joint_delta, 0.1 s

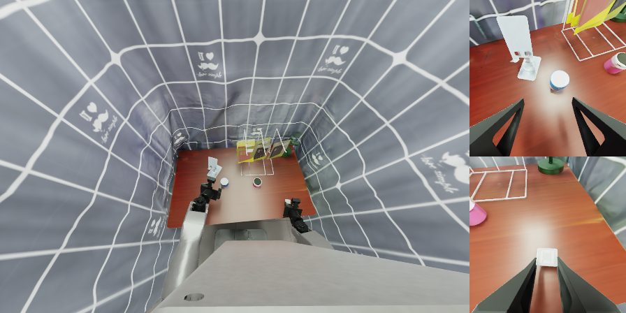R joints 30 -29 19 90 -35 0 -21, 327 -303 44, 75 -9 -65, -12 -99 -1, 34. L joints -25 7 -2 -101 -6 28 16, 420 190 135, 68 -22 -69, -31 -95 0, 82. Torso joints -65. Base. Camera 161 58 973, 50 0 -87, -1 -100 0

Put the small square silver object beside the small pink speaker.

R487509516500517493485489 L500500500500500500500501 B500500500
